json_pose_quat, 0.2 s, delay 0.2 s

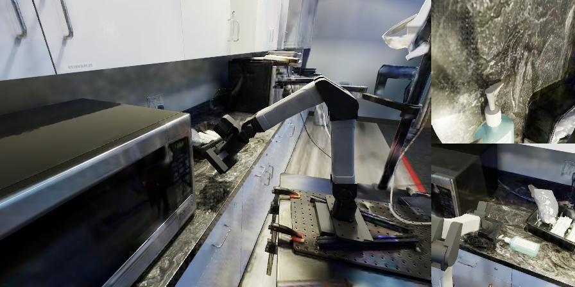R 436 -119 79, 57 -26 -78, 75 -23 62, 51. Camera 247 620 500, 25 -87 -41, -96 -27 -1
{"arm": {"position": [0.436, -0.119, 0.079], "rotation": [0.289, 0.766, 0.550, 0.163], "gripper": 0.051}}

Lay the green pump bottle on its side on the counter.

{"arm": {"position": [0.401, -0.106, 0.114], "rotation": [0.261, 0.797, 0.510, 0.192], "gripper": 0.062}}
